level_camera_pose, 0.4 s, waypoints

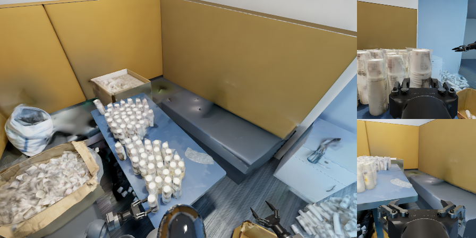R 491 997 316, -32 26 91, 94 -2 34, 103. L -114 1017 321, 86 15 49, 49 0 -87, 52. Camera 1431, 3 71 70, 100 -4 0
R623749329468526591594498534103 L472754330586515549549500413052

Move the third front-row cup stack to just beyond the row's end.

L477755330586514549549500413032
